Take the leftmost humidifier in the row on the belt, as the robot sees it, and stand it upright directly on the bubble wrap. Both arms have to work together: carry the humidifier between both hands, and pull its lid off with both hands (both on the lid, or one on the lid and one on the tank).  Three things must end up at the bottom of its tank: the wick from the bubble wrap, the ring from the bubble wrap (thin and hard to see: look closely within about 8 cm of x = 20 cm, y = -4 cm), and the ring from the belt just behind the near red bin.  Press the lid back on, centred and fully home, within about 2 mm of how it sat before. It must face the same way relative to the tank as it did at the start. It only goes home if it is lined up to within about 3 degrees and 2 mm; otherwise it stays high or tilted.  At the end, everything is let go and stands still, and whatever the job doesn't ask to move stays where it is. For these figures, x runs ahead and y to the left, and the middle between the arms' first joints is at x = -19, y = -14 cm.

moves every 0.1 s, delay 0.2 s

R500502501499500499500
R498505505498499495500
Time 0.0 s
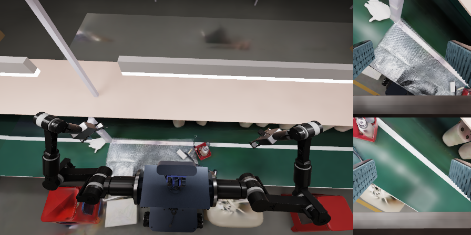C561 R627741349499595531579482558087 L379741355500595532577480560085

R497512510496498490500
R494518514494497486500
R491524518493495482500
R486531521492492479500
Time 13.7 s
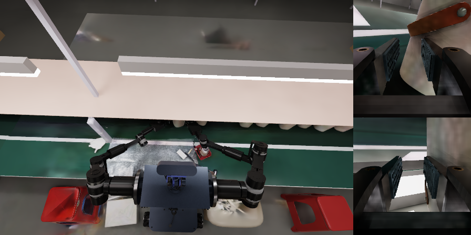C561 R530833437469537588405492470029 L492832438573524564568470433029

R496499499 L502499499
R496499498 L502499499
R496499498 L502498499
R496499499 L502498499
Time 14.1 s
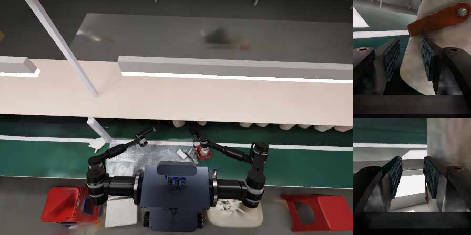C561 R530832437469536588405492470029 L492832437573524564568469433029

R497499499 L503499499
R496499499 L502499499
R494498493 L500497494501501500500
R491496488500498501500 L497496490501502500500
R490495486500497502500 L496495489
R490495486500496502500 L496495488500502500500
R490496486499496502500 L496496488
R491497489499497501500 L497497491501502500500
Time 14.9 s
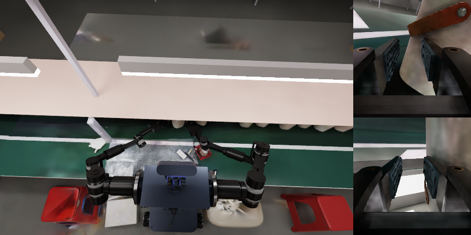C561 R528831433466536587406489468029 L490830434574523563567469432029

R491497489500498501500 L497496491
R490496487500497502500 L497496488501502500500
R490495486500496502500 L496496487500503500500
R490496486500497502500 L496495488
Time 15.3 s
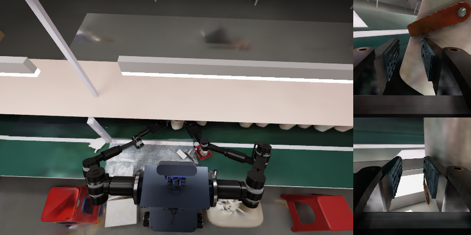C561 R526830429463536586407488465029 L488829430576523561565469431029

R490496485500497502500 L496495488
R492496489500497501500 L497496490501502500500
R492496489500497501500 L497497490
R491496487500497502500 L497496488501502500500
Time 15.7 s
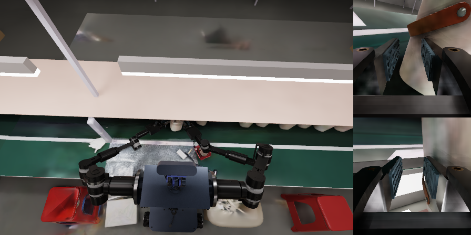C561 R523828424460535585409486462028 L485827425577523559564469429029

R491496486500497502500 L497496487
R490496485500497502500 L496496487501502500500
R490496485500497502500 L496496487500503500500
R492497489499497502500 L498497491
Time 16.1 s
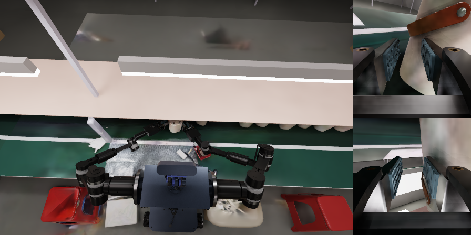C561 R521827419456534583410485459028 L483826421578523558562469428029

R493497489499497502500 L498497490
R492496487500497502500 L498496487501502500500
R491496485500497502500 L497496487
R491496484500497502500 L497497487501502500500
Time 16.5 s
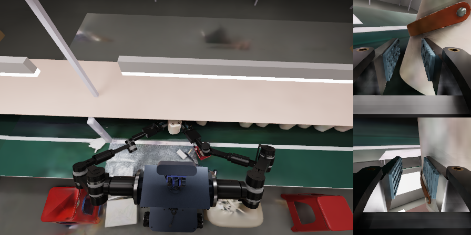C561 R518826415453533582412483456028 L481825417580523556561469427029

R491496484500497502500 L497497486501503500500
R493497489500498502500 L499498490
R494498489499497502500 L500498490
R493498486499497503500 L500497486501502500500
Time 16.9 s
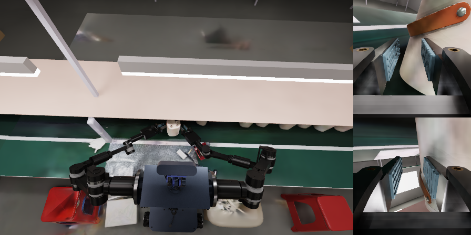C561 R516825410450532581413482453028 L479825412581523554559469425029

R493497484500497503500 L499498485
R493497483500497502500 L498498485501503500500
R493497484499497502500 L499498485
R494498489499497502500 L500498490
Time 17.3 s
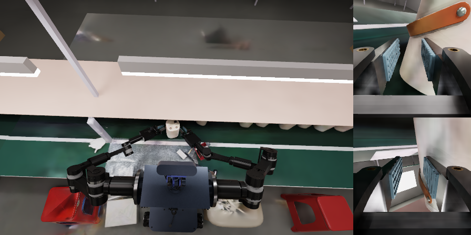C561 R515825404447531579415480450028 L477824407582523552557469424029

R495499488500497503500 L501498489500502500500
R495499485500497503500 L501499486
R495499483500497502500 L500499485501503500500
R495499484500497502500 L501499485
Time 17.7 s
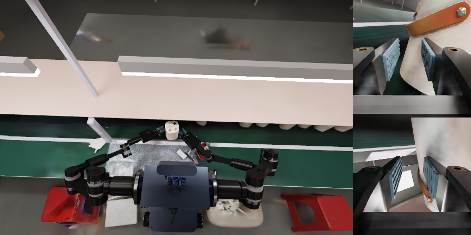C561 R513825400443530577418478448028 L476824403583523551556469423029

R495499484499497502500 L501499485501502500500
R495499488499498502500 L501499489
R495499488500498502500 L501499489501502500500
R496499485500497502500 L502499486501503500500
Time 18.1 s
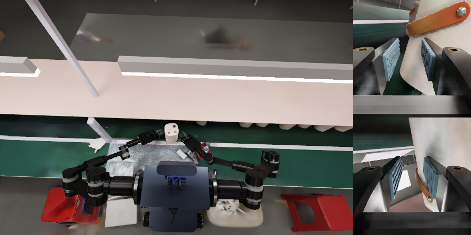C561 R512825394440529575420476445028 L476824398584523549554468422029

R496500483500497502500 L502499485
R496500484500497503500 L501499485501502500500
R496500484499497503500 L501499484501503500500
R496499488500497501500 L502499488
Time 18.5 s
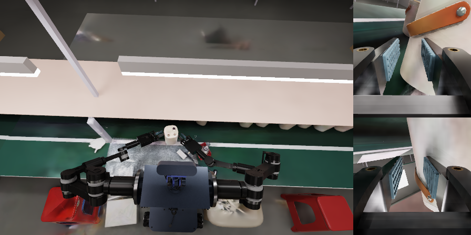C561 R511825389437526573422474442028 L475825393585523547552469421029

R497499488500497502500 L502499489
R497500485500497502500 L502499486500502500500
R496500483500497502500 L502499485500503500500
R496500484500497502500 L501499485
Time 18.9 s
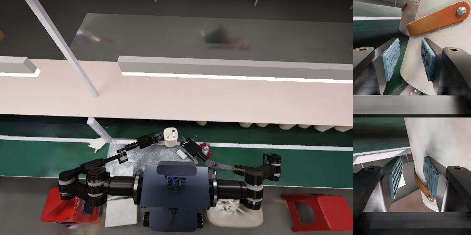C561 R511825383434525571425473439028 L475825388586523545551469420029

R496500484500497502500 L502499485501502500500
R497499488 L502499489
R497500488500498502500 L502499489501502500500
R497500486500498502500 L502499486501503500500
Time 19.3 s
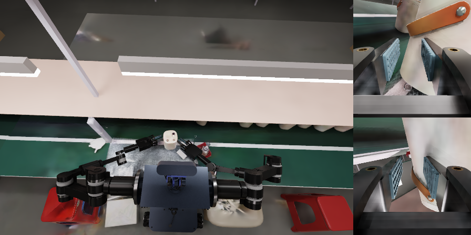C561 R510826378431524568428472437028 L474825383587523544549469419029

R497500485500497502500 L502500484501503500500
R497499484499497502500 L502500484
R497500484500497502500 L502499485501502499500
R497499489 L502499489
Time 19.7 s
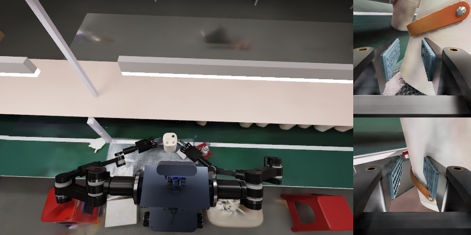C561 R509826372428522566431470434028 L474826378588523541547469417029

R497499489500498501500 L502500488501502500500
R498500486500497502500 L502499486501503500500
R498500485500497502500 L502499485501503500500
R497500485501498502500 L502499485
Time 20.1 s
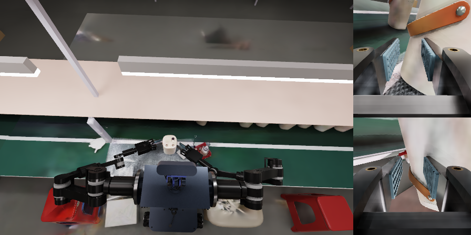C561 R508827367425521563434469432028 L473826373589522539545469416029

R497500485501498502500 L502499485501502500500
R497500488 L502499488
R498499489500498501500 L502500488500502500500
R498499487500497502500 L503499486500503500500
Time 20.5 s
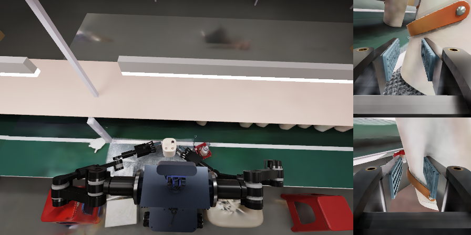C561 R508827361423519562436468430028 L473827368590523538544469416029

R497500485500497502500 L502499485501503499500
R497501485501497502500 L502500485
R498500485501497502500 L502500484501502500500
R498500489 L502499488
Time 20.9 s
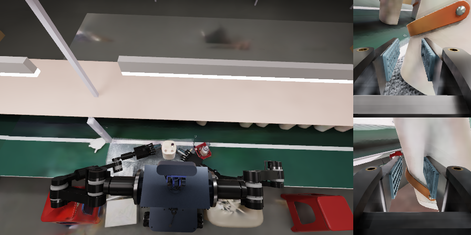C561 R507828355420517558440466428028 L473828363591522536541469414029

R498500489500498501500 L502499489500502500500
R497500487500498502500 L502499486500503499500
R497501485501497502500 L502500485501503499500
R497501485501497502500 L502500485
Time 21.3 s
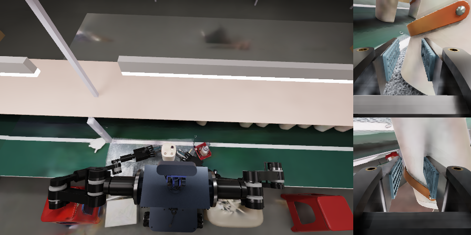C561 R506829350418515556443465426028 L472828358592523533539468414029

R497501485 L502500485501502500500
R498500489500498501500 L502499489
R498502490500498502500 L502501489500502499500
R497504488501498502500 L502503487
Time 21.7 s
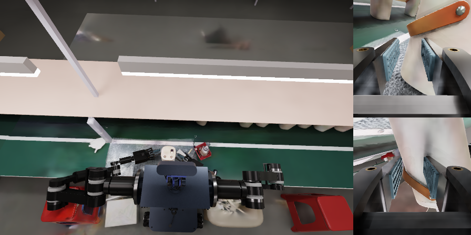C561 R505830345416514553446464424028 L472829353592523532538469413029

R496504487501498501500 L501504486501502499500
R496504488501497501500 L501504487501503500500
R496504489500498502500 L502503488
R497503490501498501500 L502502490
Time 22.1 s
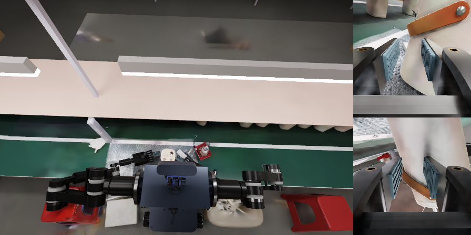C561 R504832340414512550449464422028 L471831349593522529535469412029

R498502494 L502502494
R498501498 L502501497
R499501500 L502501498
R499501500 L502500499
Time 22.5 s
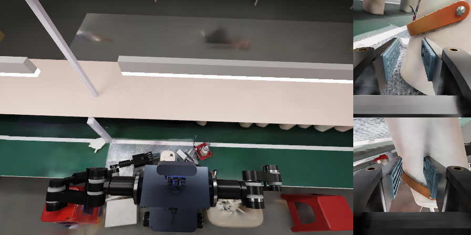C561 R504834337414511549450464421028 L471833346593523529535469412029

R500501499 L502500499
R501501499 L501500499
R501500499 L500500499
R502500499 L499500499
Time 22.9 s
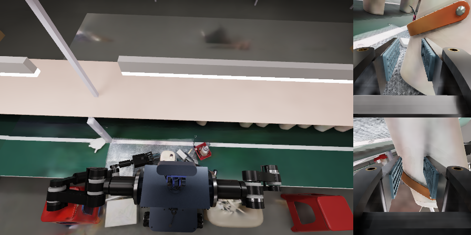C561 R504834337414510549451464421028 L471833346593522529535469412029

R504499499 L497499500
R505499498 L496498501
R506496498 L494496502
R507494498 L493494502
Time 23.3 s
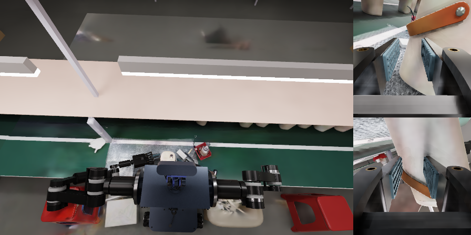C561 R505833337413509549451465420028 L471833346594521528534469411029

R509490498 L491489503
R510486497 L490486503
R506491498 L493491502
R502498500 L497498501
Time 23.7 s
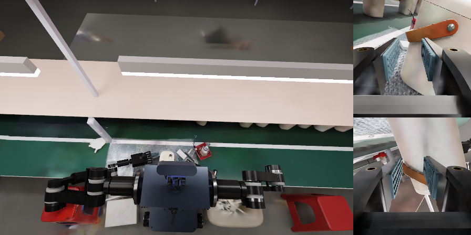C561 R508829336413509549451464420028 L468829347594521528533469411029

hold
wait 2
L500495496504507502500
L500489491508514504500
L499488491510516505500
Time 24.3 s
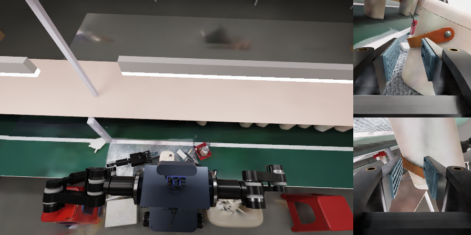C561 R508828336413509549451464420028 L468827346595521524530471409029

L500488491511516505500
L501488491511516505500
L502488491510515505500
L503488491510515505500
